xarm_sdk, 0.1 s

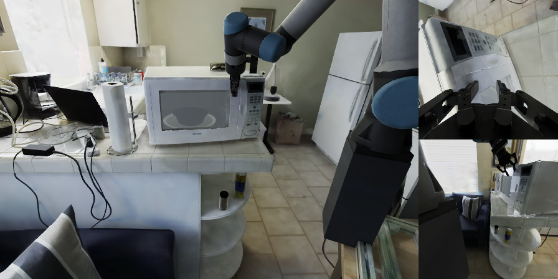R 501 -103 850, 11 -58 -81, -19 79 -59, 36. Camera 251 767 1028, 35 -84 -42, -92 -39 3
arm.set_servo_cartesian([501.2, -103.0, 849.7, -144.1, -1.3, -167.5])
arm.set_gripper_position(357)

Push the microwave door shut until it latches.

arm.set_servo_cartesian([499.5, -103.5, 850.3, -143.9, -1.3, -167.8])
arm.set_gripper_position(356)
